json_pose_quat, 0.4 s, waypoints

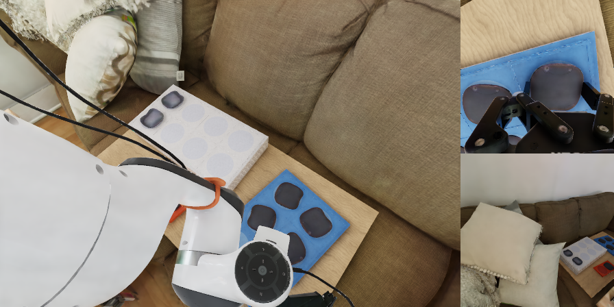R 298 -507 209, 0 0 -100, -93 37 0, 76. Camera 278 -518 880, 30 42 -86, 70 -71 -11
{"arm": {"position": [0.298, -0.507, 0.209], "rotation": [0.001, 0.561, -0.828, 0.003], "gripper": 0.076}}

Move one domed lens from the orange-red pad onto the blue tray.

{"arm": {"position": [0.298, -0.506, 0.209], "rotation": [0.000, 0.561, -0.828, 0.002], "gripper": 0.088}}
